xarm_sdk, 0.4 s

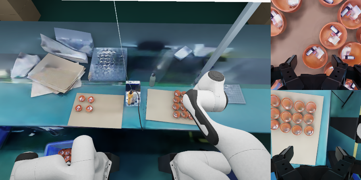R 325 -306 304, -2 2 -100, -100 0 2, 85. L -74 634 -351, 0 0 -100, -67 -74 0, 72. Camera -13 33 1141, 47 1 -88, 1 -100 0
right.set_servo_cartesian([325.0, -305.7, 303.6, 178.6, 0.9, -90.1])
right.set_gripper_position(849)
left.set_servo_cartesian([-74.1, 634.1, -351.4, 180.0, -0.1, -42.1])
left.set_gripper_position(717)

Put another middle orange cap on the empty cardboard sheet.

left.set_servo_cartesian([-74.5, 633.7, -372.8, 179.9, 0.3, -42.0])
left.set_gripper_position(719)
